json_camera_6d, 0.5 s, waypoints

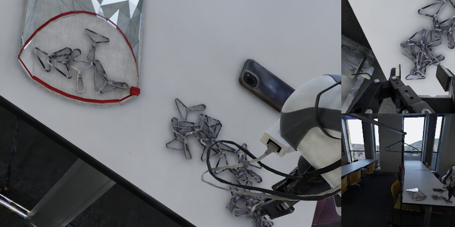R 161 141 834, -46 45 77, 62 -45 64, 58. Camera 696, 47 -44 -76
{"arm": {"position": [0.161, 0.141, 0.834], "rotation": [-0.633, -0.771, 0.071, 0.622, -0.452, 0.640], "gripper": 0.058}}

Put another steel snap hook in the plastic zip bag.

{"arm": {"position": [0.195, 0.173, 0.833], "rotation": [-0.518, -0.840, 0.162, 0.714, -0.320, 0.622], "gripper": 0.062}}
